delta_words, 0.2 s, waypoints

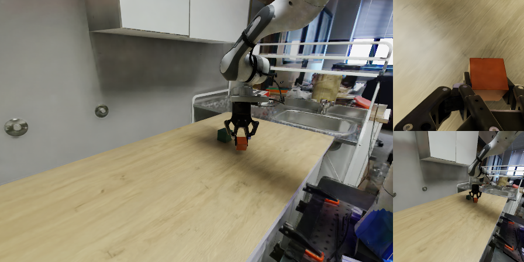R 184 326 711, -2 90 -44, -100 -1 2, 39. Camera 374, 1 36 93, 100 -2 0

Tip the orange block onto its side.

R left 36 up 12 near 27 tipaway 38 cw 10 tipright 5 close 39
